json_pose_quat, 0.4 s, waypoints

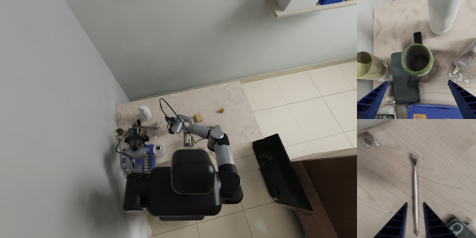R 410 41 40, 18 17 -97, 69 -73 0, 27. L 341 325 137, 63 18 -76, 8 -98 -16, 103. Camera 65 31 1279, 33 -2 -94, -2 -100 1
{"right": {"position": [0.410, 0.041, 0.040], "rotation": [0.048, -0.922, -0.366, -0.114], "gripper": 0.027}, "left": {"position": [0.341, 0.325, 0.137], "rotation": [0.089, -0.938, -0.014, -0.335], "gripper": 0.103}}

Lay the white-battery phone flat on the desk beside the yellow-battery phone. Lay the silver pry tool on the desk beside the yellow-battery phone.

{"right": {"rotation": [0.048, -0.923, -0.365, -0.113], "gripper": 0.026}, "left": {"position": [0.216, 0.401, 0.087], "rotation": [0.198, -0.957, -0.053, -0.207]}}
